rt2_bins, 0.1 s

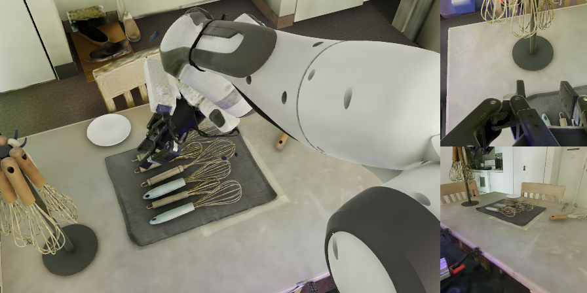R 481 165 335, 3 69 -72, 98 -15 -11, 41. Camera -28 204 958, 59 -24 -77, -37 -93 0

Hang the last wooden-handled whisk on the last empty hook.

0 131 120 124 124 128 132 136
